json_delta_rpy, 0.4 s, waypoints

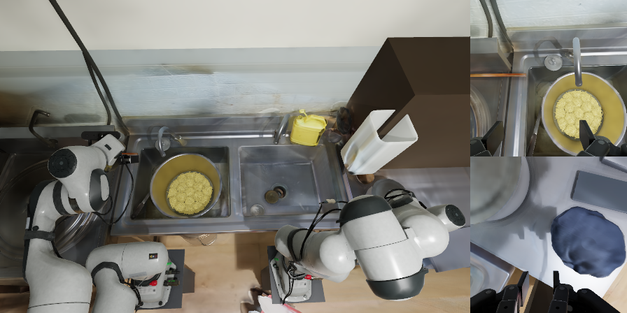R 94 -730 120, 5 0 -100, -87 -49 -5, 33. L 352 360 389, 50 0 -87, -2 -100 -1, 89. Camera -104 -33 1236, 47 -3 -88, -4 -100 1

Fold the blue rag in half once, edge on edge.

{"right": {"position": {"x": 14.8, "y": -50.9, "z": -72.5}, "rotation": {"roll": 0.0, "pitch": 3.5, "yaw": -6.8}}}
